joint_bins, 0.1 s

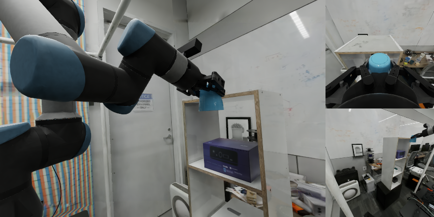R joints -238 -90 137 -188 -37 -33, 518 -195 301, 93 4 -38, 4 -100 0, 63. Camera 142 -458 254, 57 82 3, 82 -57 -7

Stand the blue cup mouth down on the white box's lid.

129 149 131 104 127 129 69
